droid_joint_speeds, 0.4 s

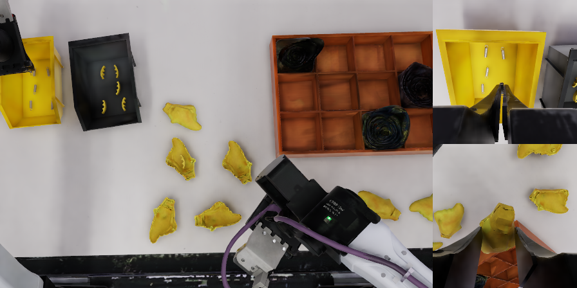R joints 42 79 56 -59 -10 -98, 193 -128 102, -1 23 -97, 61 77 18, 41. L joints 9 121 102 -48 4 -1, 468 369 95, 41 0 -91, 15 -99 7, 4. Camera 155 -8 863, 19 0 -98, 0 -100 0

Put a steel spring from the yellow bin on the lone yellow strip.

[-0.32, 0.02, 0.08, -0.01, -0.08, 0.16, 1.00, -0.21, -0.44, -0.43, 0.17, -0.06, -0.23, 1.00]
